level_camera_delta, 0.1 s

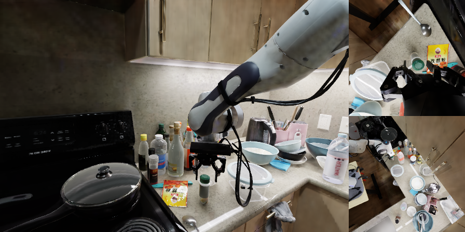R 136 381 612, 2 100 -2, -98 3 19, 71. Camera 490, 0 20 98, 100 -2 0

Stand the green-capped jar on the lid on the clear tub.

R495505505501500503500
